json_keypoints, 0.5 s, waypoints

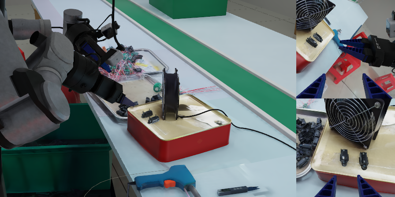R 369 -38 125, 79 26 -56, 32 -95 0, 30. L 347 137 175, 20 -97 -16, -62 -25 75, 52. Camera 61 -1053 603, 31 86 -41, 94 -34 0
{"right": {"points": [275.1, -69.9, 191.7, 361.5, -14.6, 124.5, 377.4, -62.3, 124.5]}, "left": {"points": [323.0, 252.9, 194.9, 324.5, 127.9, 202.3, 368.8, 145.9, 148.6]}}

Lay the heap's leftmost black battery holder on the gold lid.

{"right": {"points": [275.9, -71.9, 191.4, 362.5, -17.1, 124.1, 378.3, -65.2, 124.2]}, "left": {"points": [323.0, 252.8, 194.9, 324.2, 127.6, 202.7, 369.3, 145.9, 148.2]}}
